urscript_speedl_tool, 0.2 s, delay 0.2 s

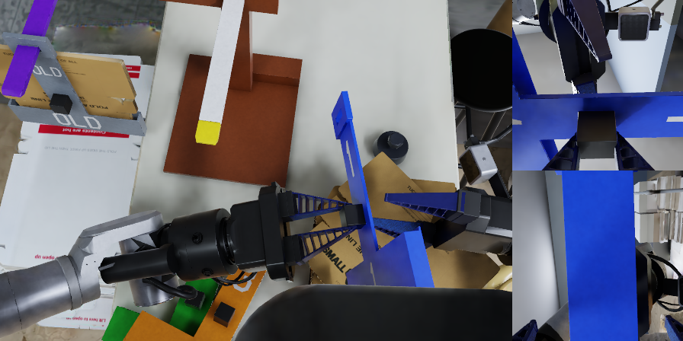R 155 606 179, -97 -6 23, -6 100 -1, 94. L 112 604 168, 95 -28 11, -11 -1 99, 26. Camera 891, 0 93 36, 100 0 0

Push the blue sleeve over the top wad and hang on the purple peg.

speedl(in_tool([0.035, 0.046, -0.052, -0.66, 0.19, 0.20]), a=5) # right
rq_move(21) # right
speedl(in_tool([-0.002, 0.000, 0.000, 0.00, 0.00, 0.00]), a=5) # left
rq_move(233) # left
